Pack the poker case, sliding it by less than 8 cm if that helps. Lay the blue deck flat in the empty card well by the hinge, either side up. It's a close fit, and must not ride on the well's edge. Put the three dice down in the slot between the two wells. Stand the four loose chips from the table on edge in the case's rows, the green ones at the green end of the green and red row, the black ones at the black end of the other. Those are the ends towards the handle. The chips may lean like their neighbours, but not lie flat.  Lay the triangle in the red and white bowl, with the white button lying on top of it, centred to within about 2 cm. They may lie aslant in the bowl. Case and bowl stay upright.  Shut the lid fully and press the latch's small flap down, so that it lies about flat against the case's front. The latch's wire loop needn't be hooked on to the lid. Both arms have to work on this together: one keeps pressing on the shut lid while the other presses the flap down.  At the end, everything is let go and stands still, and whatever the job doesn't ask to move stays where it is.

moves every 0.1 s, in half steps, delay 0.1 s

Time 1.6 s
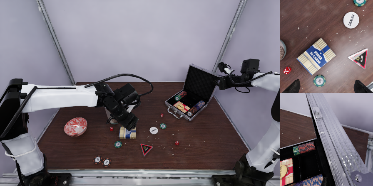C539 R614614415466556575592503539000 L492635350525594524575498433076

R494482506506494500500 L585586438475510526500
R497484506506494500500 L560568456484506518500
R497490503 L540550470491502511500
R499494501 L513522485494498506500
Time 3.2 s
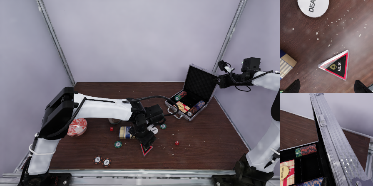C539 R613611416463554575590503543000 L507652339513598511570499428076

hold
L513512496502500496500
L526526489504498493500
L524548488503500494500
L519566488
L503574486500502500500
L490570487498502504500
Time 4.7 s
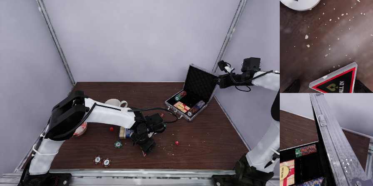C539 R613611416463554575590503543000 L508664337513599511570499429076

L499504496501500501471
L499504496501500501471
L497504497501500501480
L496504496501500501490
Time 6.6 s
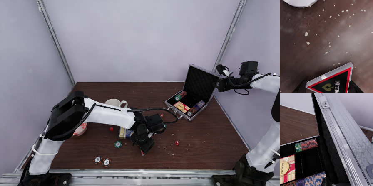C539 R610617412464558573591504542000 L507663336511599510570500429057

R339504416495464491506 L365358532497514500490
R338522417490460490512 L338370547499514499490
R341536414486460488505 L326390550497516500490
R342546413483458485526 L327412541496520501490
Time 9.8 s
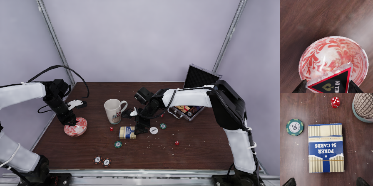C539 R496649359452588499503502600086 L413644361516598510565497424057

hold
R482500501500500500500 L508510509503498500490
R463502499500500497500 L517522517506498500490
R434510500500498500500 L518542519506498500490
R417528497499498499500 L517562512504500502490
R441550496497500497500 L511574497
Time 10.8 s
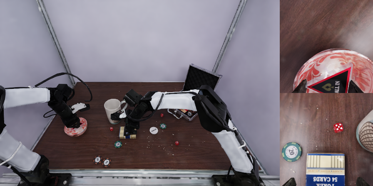C539 R482652359450587500497499600086 L415652363516598514564500423057

R514552500493506496500 L503538483491498503490
R513540502493506496500 L503528486493498501490
R511530500494506497500 L503526486493498501490
R510526502494506497500 L502526484493498501490
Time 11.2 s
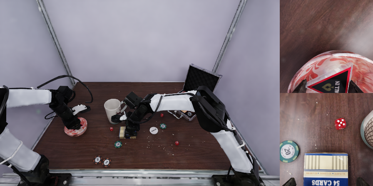C539 R482656359451587499497499600086 L415654363516598513564500423057

R510526502494506497500 L503526483493498501490
R510524502494506497500 L502524484493498501490
R507520499494504497500 L500516492494498503490
R504512499 L499506499
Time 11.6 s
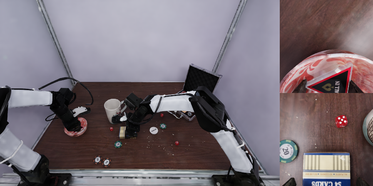C539 R483657359451587499499500600086 L415656361516598511565498424057

hold
hold
R500496500
R500496500
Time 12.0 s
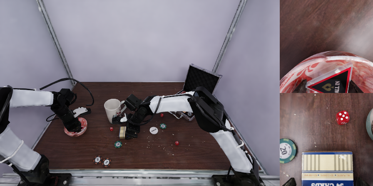C539 R483659358452588498500502600086 L415658361515598510565497424057

R500496500
hold
hold
R499496499
R500496497
R500496497
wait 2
R500498500500500500466
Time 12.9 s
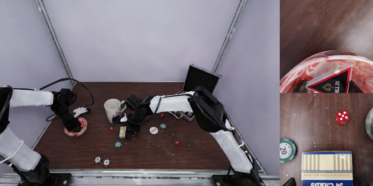C539 R483659358452588498500502600086 L415658361515598510565498424057

R500498500501500499466
R500498500501500499478
R500498500501500499487
R500498500503500500487
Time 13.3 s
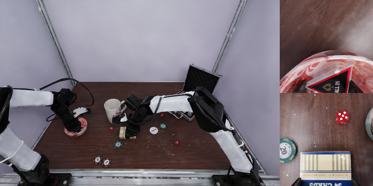C539 R483659358452588498500502600066 L415658361515598510565498424057

R500498500503500500487
hold
hold
hold
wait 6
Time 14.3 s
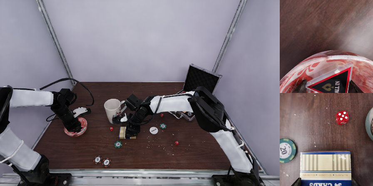C539 R483659358452588498500502600066 L415658361515598510565498424057

hold
L501498501501500499514
L501498501501500499510
L501498501501500499508
hold
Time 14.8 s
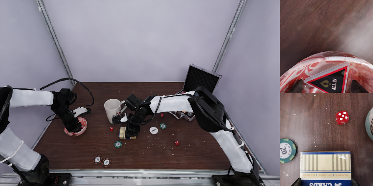C539 R483659358452588498500502600066 L415657361515598510565498424067

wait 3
R507482499499500496490 L499482482492500500500
R513464496497500494490 L499464465483498500500
R544430502499508493490 L509420463487492501500
R571398510503512494490 L521388461490488501500
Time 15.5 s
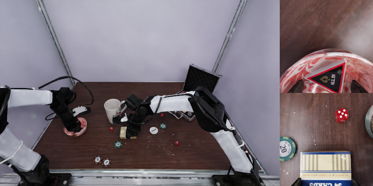C539 R485659358454589499501502600066 L415654361515598509565497424067

R610384534507522496490 L576394466499488501500
R639384558511532497490 L622416469506490500500
R658410576511538495490 L662464467503494500500
R667442581509540492490 L673496470501494499500
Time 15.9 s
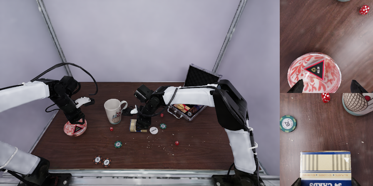C539 R502644363459591508512496599066 L429636359518597515563501422067

R664468579506538489490 L673514484504492499500
R662480577503536489490 L676526495506492497500
R658482578503534489490 L678536507509492495500
R657480583505532487490 L682538511510494493500
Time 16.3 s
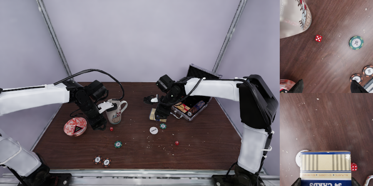C539 R530639376469593520535491593066 L458637351520597513556499417067

R655482587505530487490 L685542517510496490500
R654488588505530487490 L685544520510498490500
R654494591503532486490 L682550525507500490500
R651494597503532486490 L679554528507504490500
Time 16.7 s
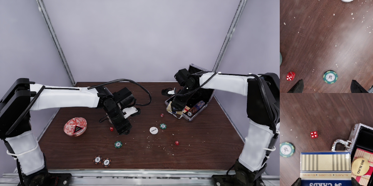C539 R556638389481594527553487584066 L487643350524596513552498414067

R643500609503532486490 L665556539506504492500
R639512622500534486490 L649558546504504493500
R619530624497532486490 L606544556503500494500
R601540622495530489490 L568532565504496496500
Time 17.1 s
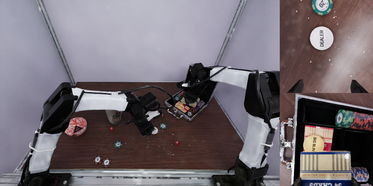C539 R581638405495595531568481571066 L514650354530594514547498412067

R554540603497516494490 L524524546
R521536585500506500490 L501520530
R496524548 L487522518498496507500
R489510529 L487524512498498507500
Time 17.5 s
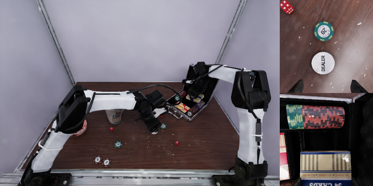C539 R592644420503595530575478563066 L522650360533593516548498412067

R490502518 L488524511498498507500
R488498517 L491524511500498506500
R488500517 L491522511
R490502515 L493516510
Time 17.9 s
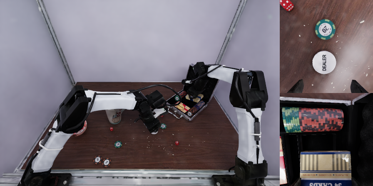C539 R592645421503595530575478563066 L521651360532594515548498412067

R488502514 L496506507
R490506507 L498500504
R493506501
R494502500
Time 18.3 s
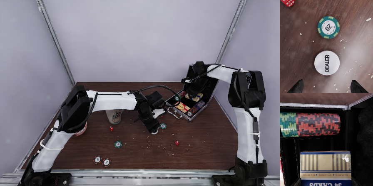C539 R592645423503595531575478563066 L520654361530594515549498413067

R494498500
R494498500
hold
hold
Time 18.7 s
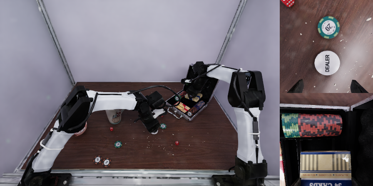C539 R591645423501595531574479563066 L520654361530594515548498412067

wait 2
R496514504503500500490 L517506509
R490528510507498502490 L531512518
R491542505504498502490 L536532521502500496500
R493556496500498500490 L528552515
R497544494 L504564502
